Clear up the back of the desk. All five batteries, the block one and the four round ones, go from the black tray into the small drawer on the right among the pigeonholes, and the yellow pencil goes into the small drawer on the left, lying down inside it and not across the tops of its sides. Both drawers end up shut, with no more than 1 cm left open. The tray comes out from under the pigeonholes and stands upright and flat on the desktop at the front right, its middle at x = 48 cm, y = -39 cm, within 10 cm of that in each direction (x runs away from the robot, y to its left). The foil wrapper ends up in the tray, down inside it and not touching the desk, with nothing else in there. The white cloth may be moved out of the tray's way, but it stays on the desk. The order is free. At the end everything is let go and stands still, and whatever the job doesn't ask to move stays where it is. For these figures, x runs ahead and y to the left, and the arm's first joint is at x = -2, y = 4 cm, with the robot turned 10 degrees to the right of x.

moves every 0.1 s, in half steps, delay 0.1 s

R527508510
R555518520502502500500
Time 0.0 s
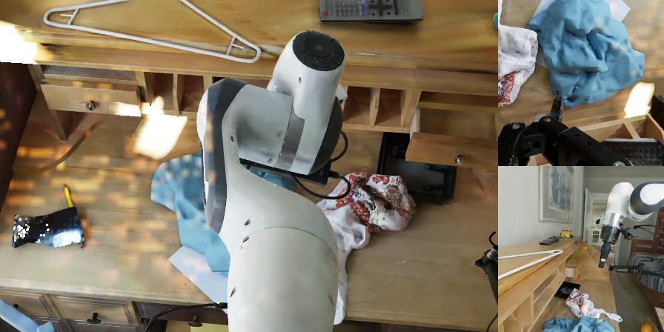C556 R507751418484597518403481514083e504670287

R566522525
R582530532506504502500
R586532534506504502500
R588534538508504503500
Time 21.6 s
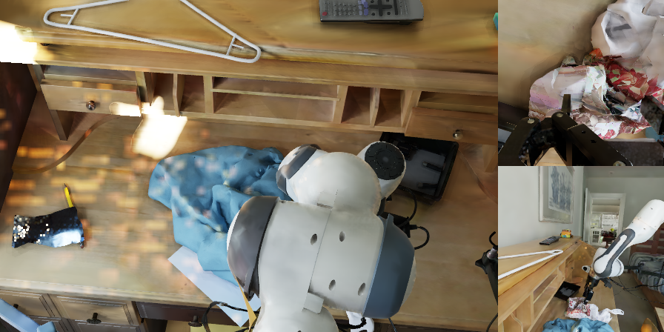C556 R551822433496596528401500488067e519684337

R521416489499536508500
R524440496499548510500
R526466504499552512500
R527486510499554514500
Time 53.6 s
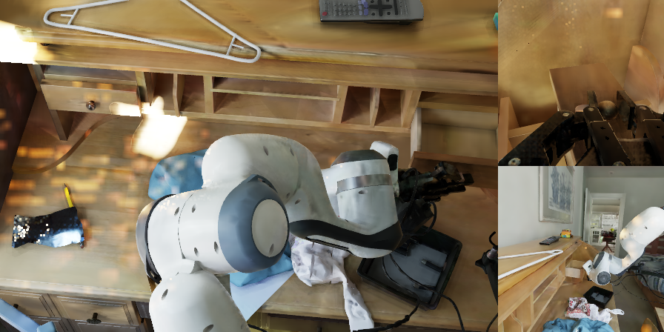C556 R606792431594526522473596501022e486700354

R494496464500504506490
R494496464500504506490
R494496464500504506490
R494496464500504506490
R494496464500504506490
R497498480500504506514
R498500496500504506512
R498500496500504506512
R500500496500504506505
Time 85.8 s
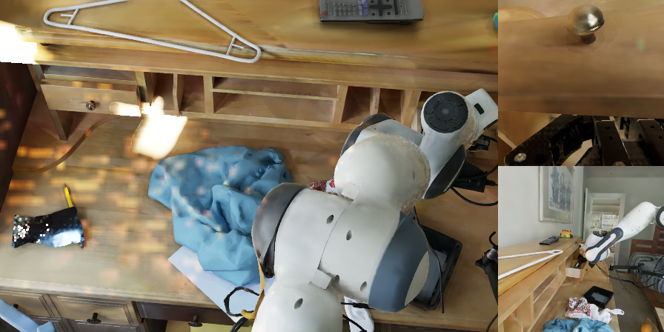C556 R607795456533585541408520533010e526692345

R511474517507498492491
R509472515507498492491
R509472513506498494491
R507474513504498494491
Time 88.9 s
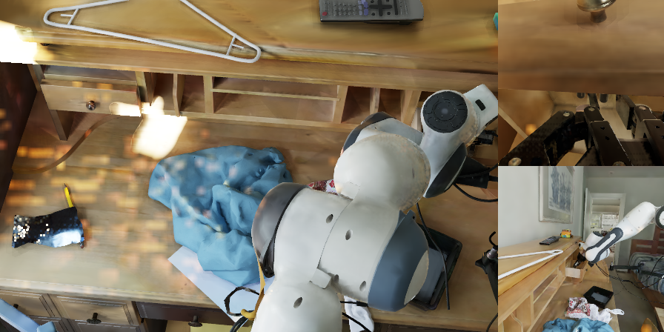C556 R608792458536583544408523532021e526692345

hold
hold
hold
hold
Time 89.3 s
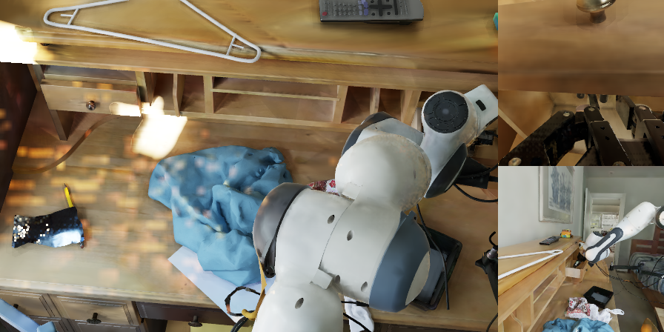C556 R608792458535583544408522533021e526692345

hold
R483470485
R466440468
R436414445500502506500
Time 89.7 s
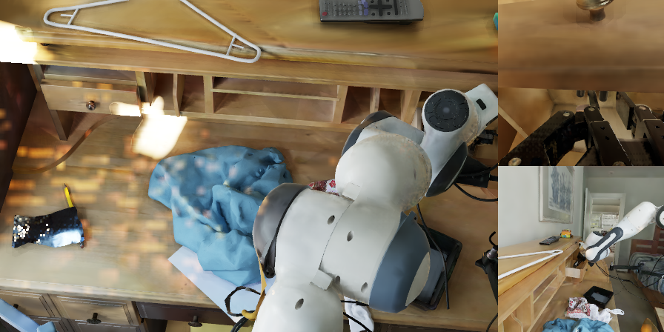C556 R608791458535583544408522532021e525691344

R409400426499504510500
R399412417499506514500
R400430415497506516500
R407448418497506518500
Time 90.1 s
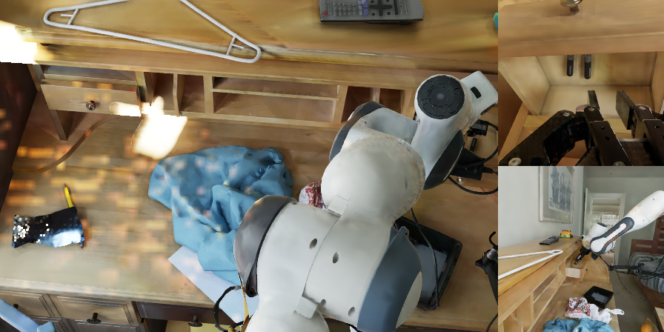C556 R598776452532584544407518533021e520682333

R432470433497506514500
R439492430497508516500
R439508424493510522500
R435518417490510525500
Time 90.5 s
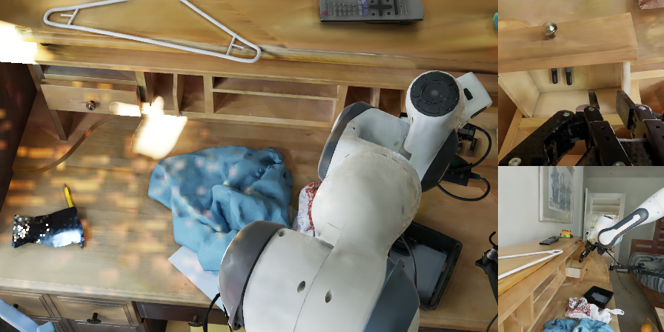C556 R588770443526587541407511534021e516676321

R443540424488512525540
R450560432488514527540
R460580441486514527539
R473568458491512519530
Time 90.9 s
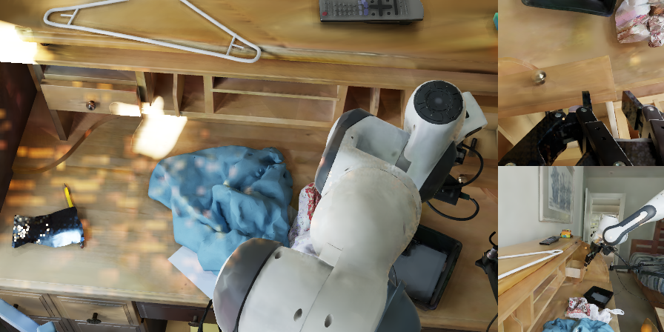C556 R581775432517593534408503538037e515674315

R486574467489510517521
R496584472489510517512
R502598474485512517500
R509584481487508513500
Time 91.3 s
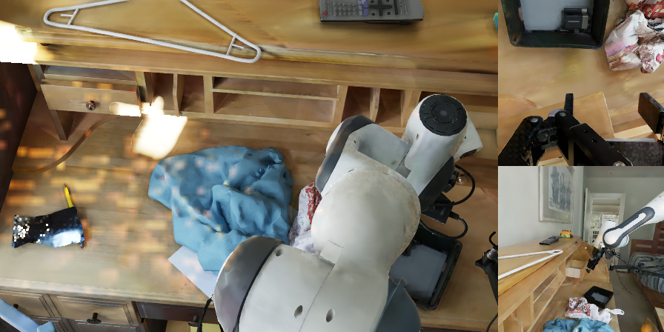C556 R576787426507596526410495544063e516674317

R517588483489508511500
R521590483489506513500
R525598482489506515500
R525580490491504511500
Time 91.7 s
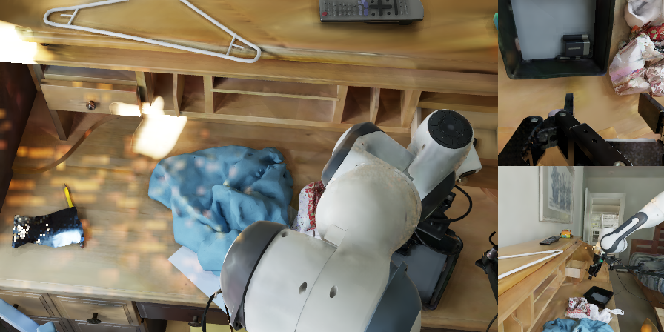C556 R577797422502598521412491547063e517676322

R526584494493504510500
R524586498495504510500
R522588498495504510500
R524584498495502510500
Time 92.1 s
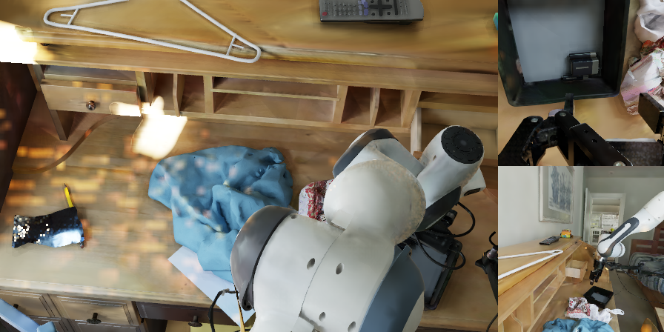C556 R578808419496598518414488550063e520680329

R522574501496502506500
R518564507
R515554509
R513546511
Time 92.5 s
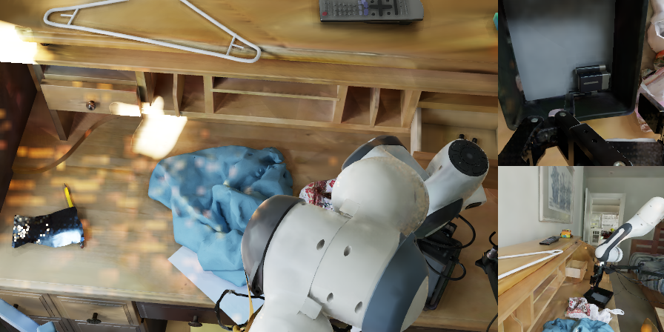C556 R579817418492599515415485551063e522683335

R515540511502500500500
R517536511
R519534509
R520534507
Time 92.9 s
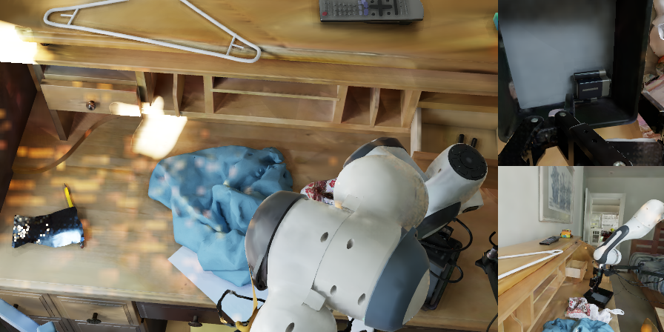C556 R579822418490598515415484550063e524686337

R520534507
R519530509
R521524509
R521520509
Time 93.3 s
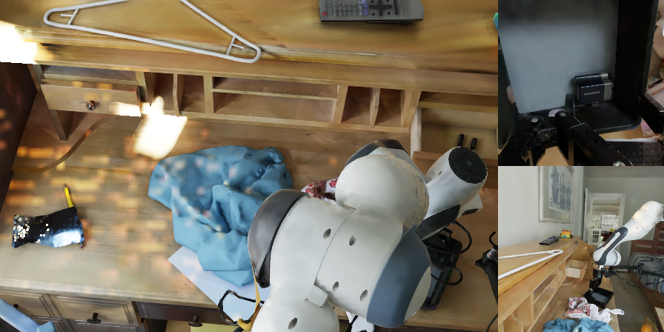C556 R579824418489598514415483550063e524686339

R522516507
R520516507
R520516505
R516516505
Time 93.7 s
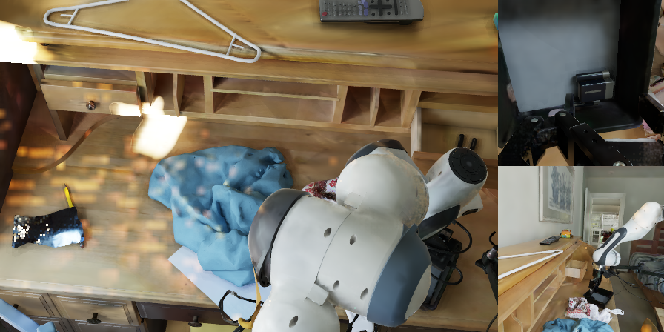C556 R579824419490598515415484550063e525687339

R512512503
R506506502
hold
hold
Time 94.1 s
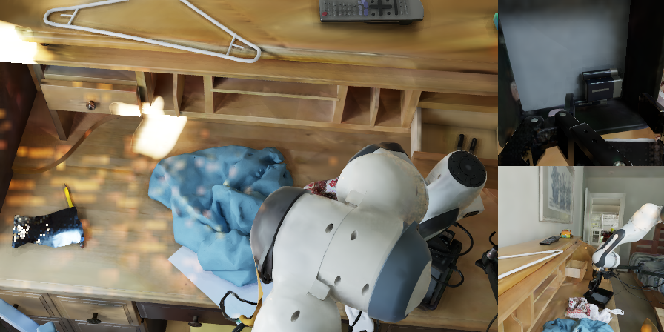C556 R581826419492598515415485551063e525688341

R498496500
R498496498
R498496498
R498496498
R498496498
R498496498
R498496498
R498498498
R498498498
R498498498
R498498498
R498498498
R498498498
R498498498
R498498498
R498498496
R498500496
R496500496
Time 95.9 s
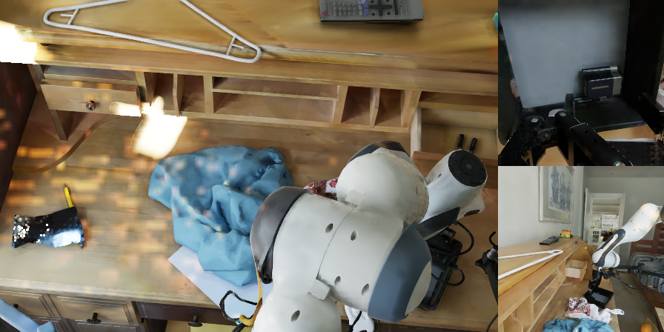C556 R582826420492598516415485550063e525688341

R496500496
R496500498
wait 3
R498518504
R496534506
R495536508
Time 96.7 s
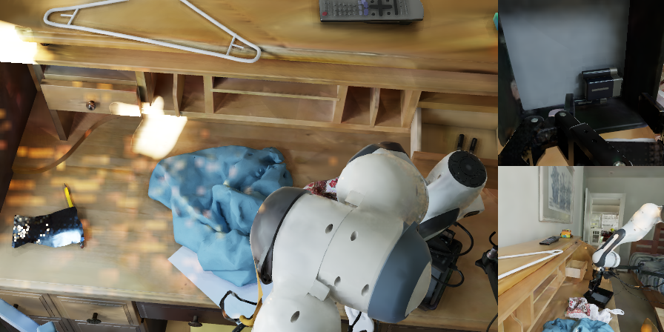C556 R581826419492598516415485551063e525688341

R499546512
R503550514
R507550517
R511544519
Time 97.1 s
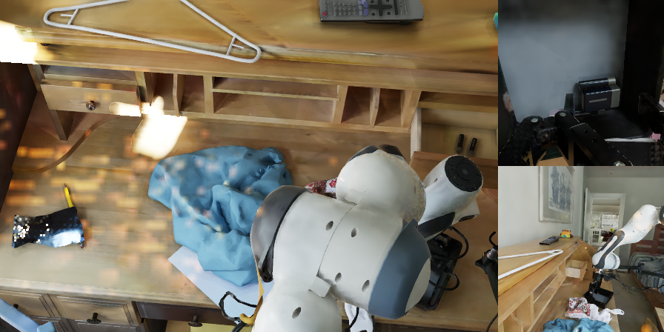C556 R579831418490598515415484550063e525690342

R515540519
R517536521502502494500
R516536523502502494500
R514536523
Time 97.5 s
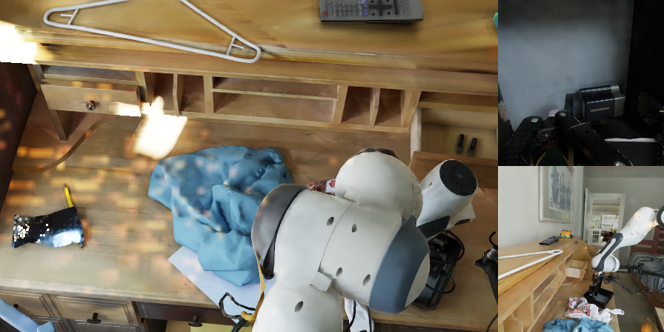C556 R578833418491599515415485551063e526691344

R514534523
R515532521
R515528521
R515524521
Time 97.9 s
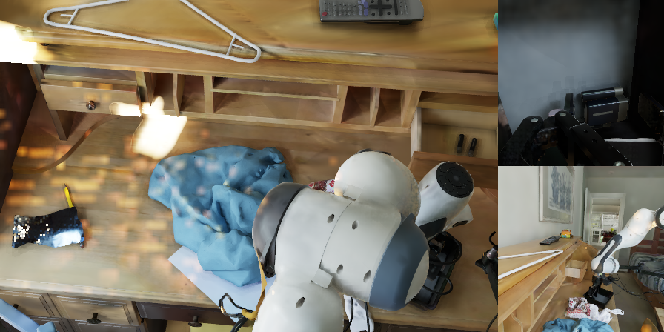C556 R578836419492599514415485551063e526692346

R515522521
R515520519
R515520519
R513518517
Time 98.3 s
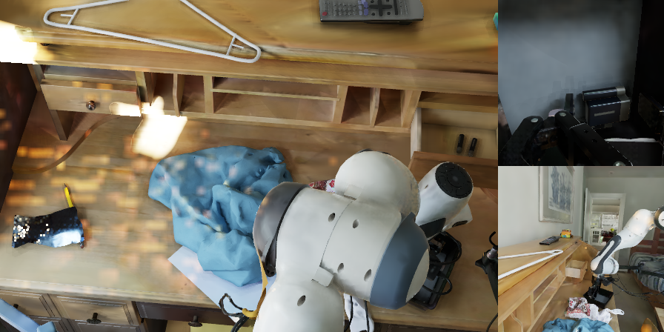C556 R579837420492599515415485551063e526693346

R509514511
R506508506
R504500502
hold
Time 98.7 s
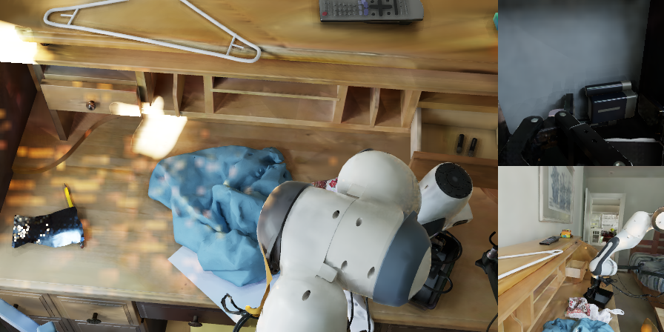C556 R580839422493598516415486551063e527695348

hold
R498502496500500500460
R498504496500500500460
R496506496500498502460
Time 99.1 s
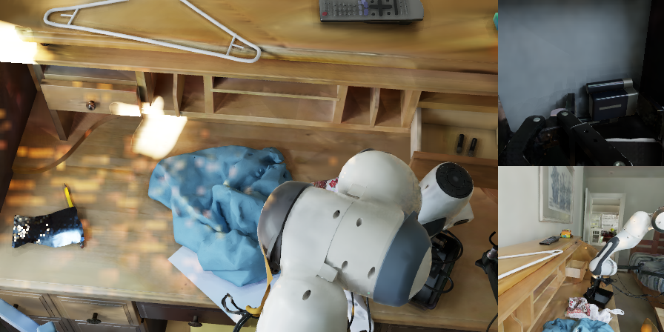C556 R581838422493598516415486551056e528695348

R490506495500498502460
R486508495498498502460
R486508495498500502460
R486508493498500502460
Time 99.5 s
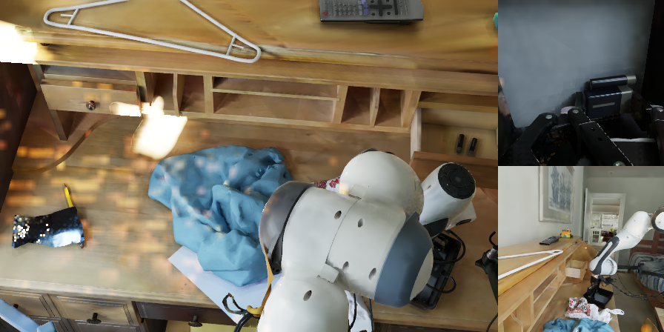C556 R582838422494598517415486551045e528695347

R486508493
R486508493
R486508493
R486508493
R486508493
R486508493
R486508493
R495466490
R501424486
R475386484506500500490
R447356480512502501490
R409348482522500501490
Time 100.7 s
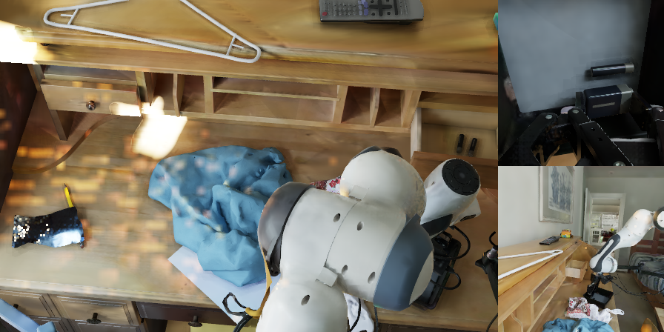C556 R583832423495598519415486550045e527692345

R412384474516500501490
R399392477522500499490
R420388493526492500490
R435372512532482500490
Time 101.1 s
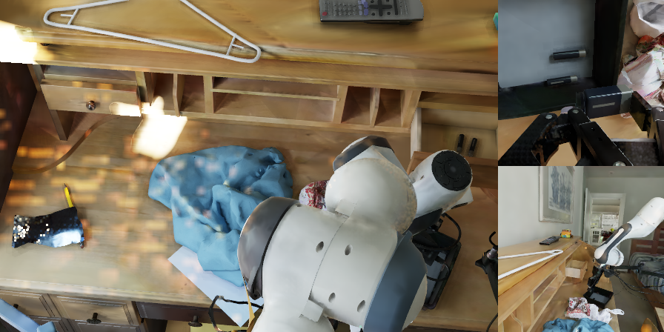C556 R574815425495595530414481547045e521682333

R451352519532474498490
R460342521532472496490
R458344527532474496490
R452352535534476496490
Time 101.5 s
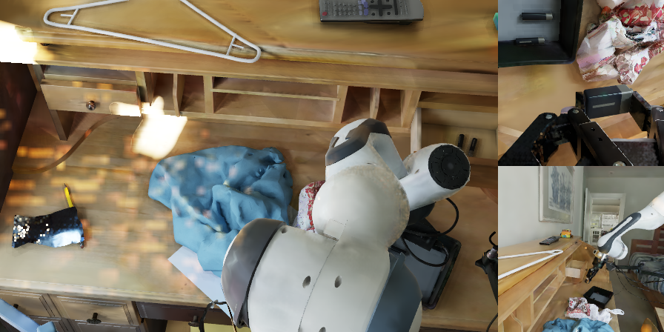C556 R569796431494589544409477534045e517676322

R465382546532482498490
R480410555528486502490
R498432564526490504490
R519452571524490504490
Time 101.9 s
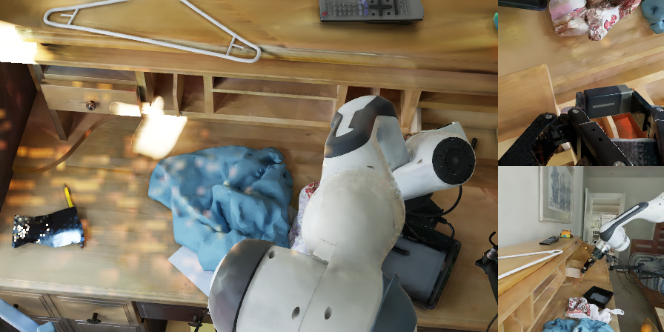C556 R566778440492580560406474523045e515674317

R535468579522490503490
R549480581520490503490
R565496573514488503490
R578508563510488503490
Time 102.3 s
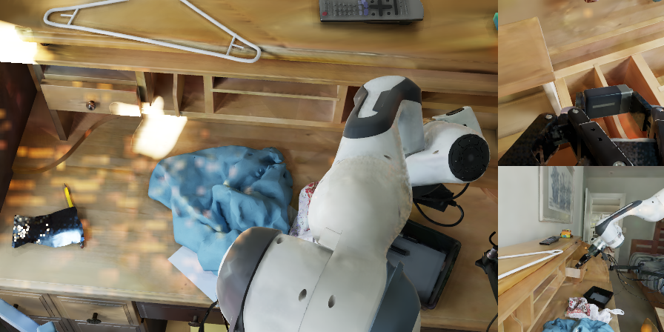C556 R571774449490574567406472517045e517676321

R584514556508486501490
R587524542504486500490
R586532534500484498490
R584536526498484498490
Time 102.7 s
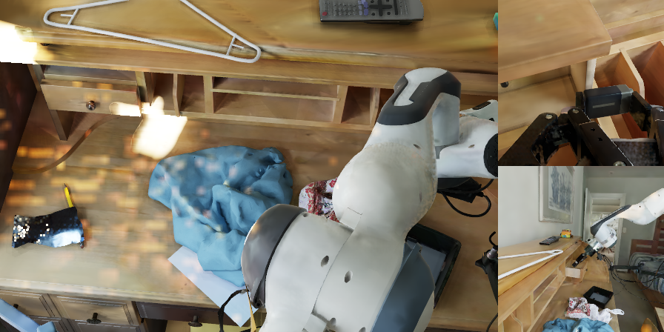C556 R584777455487572569405472512045e523681330

R557524520498486498490
R547528519494488498490
R537528519494488498490
R533530516492488497490
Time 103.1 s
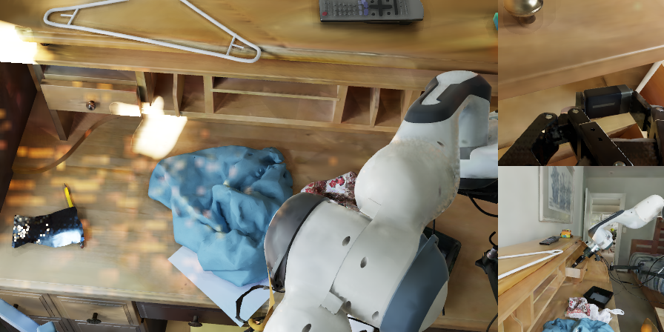C556 R594783458485572568404473508045e529687337

R531528512492488497490
R522518507494490500490
R511514511496492500490
R503510512496492500490
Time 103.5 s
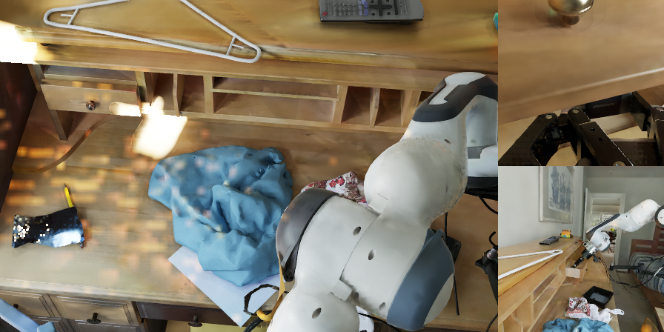C556 R599788460484574566404474506045e533691341

R497508514496494500490
R493506514496494500490
R491506513496494500490
R491506513498494500490
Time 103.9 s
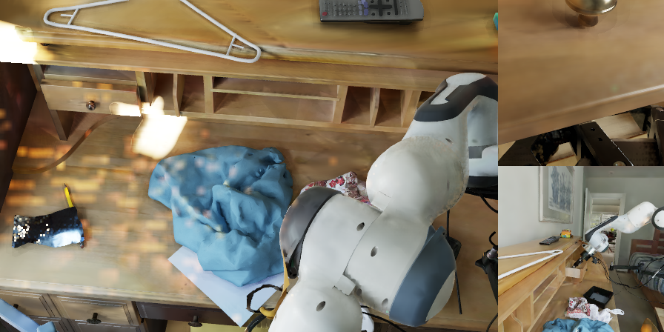C556 R600791461484574565403475505045e534694343

R491506513498494500490
R491502511
R493498508
R494492506
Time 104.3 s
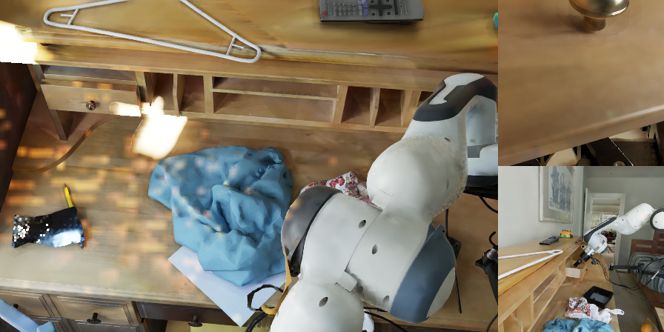C556 R599793463484574565403475504045e534695344

R494490504
R494488504
R492488503
R492490501
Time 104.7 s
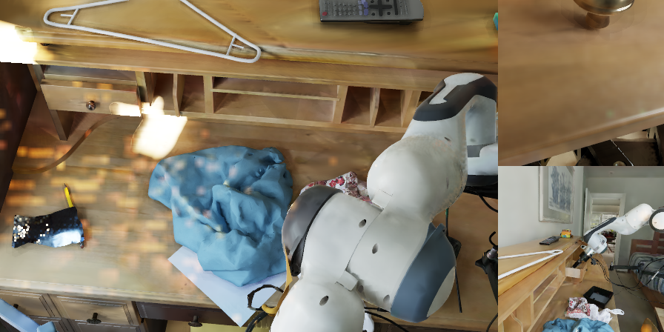C556 R599793463483574565403475504045e535696345

R492494499
R494496498
R496498496
R498498496
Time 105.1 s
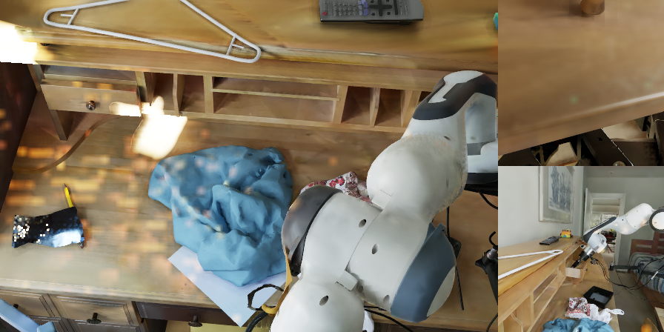C556 R599792464482574565403475502045e535696345

R500498496
R500498496
R500498496
R498498498
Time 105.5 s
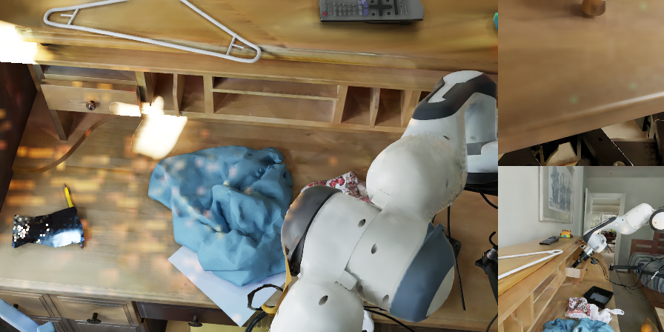C556 R599792464482575564403475502045e534696345

R498498498
R498498498
R498498498
hold
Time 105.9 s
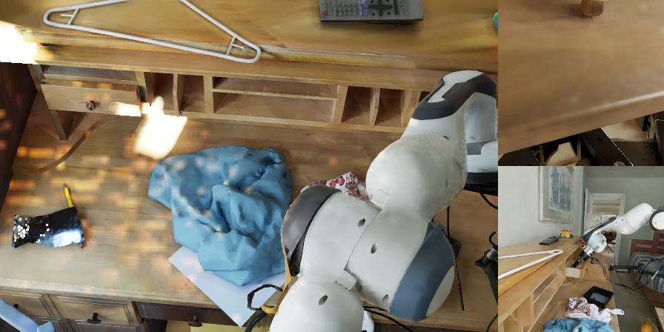C556 R599792464482575564403475503045e534695345

hold
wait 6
R498500498498500500514
R498498498500500500512
R498498500500500500512
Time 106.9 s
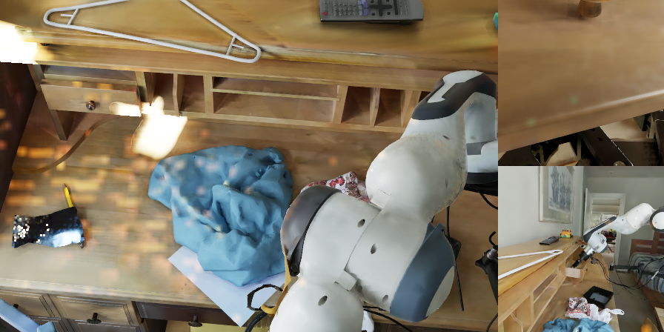C556 R598792463482575564403475503048e534695345

R500500500500500500506
hold
hold
hold
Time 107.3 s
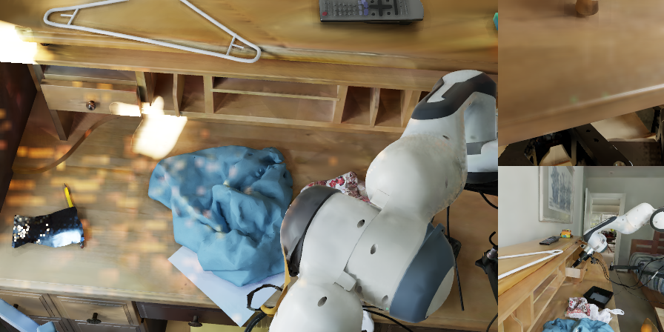C556 R598792463482575564403475503057e534694344

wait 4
R495472484502502502500
R488444465504504504500
R450420465511512511500
R414404470517520515500
R391414479519522517500
R385430482515524515500
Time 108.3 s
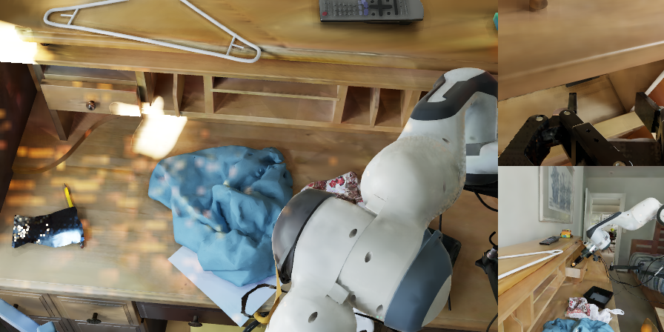C556 R593782460482571568405469506057e530689338

R391448483513522513500
R425468483507518509500
R434478473504516506500
R434482463500518506500
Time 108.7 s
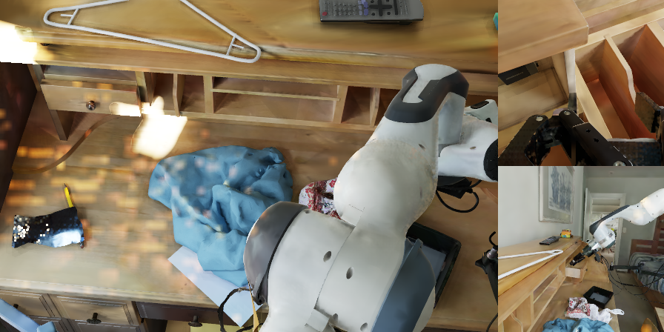C556 R577774460483565574408462512057e523681330

R425480459500520506500
R430490441492514503500
R441502422482510499500
R456512407476506496500
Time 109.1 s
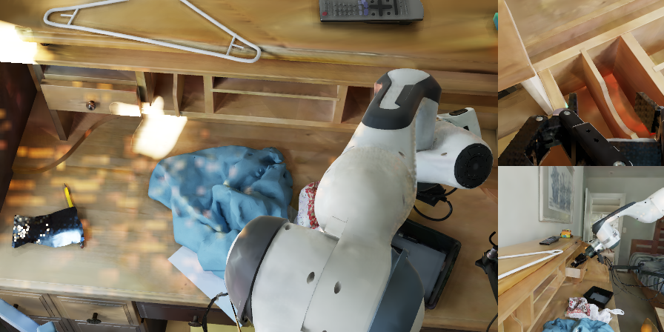C556 R567773454485567573410459518057e518677324

R477526402470502492500
R489536403469500490500
R500540408469498490500
R509552420471500490500
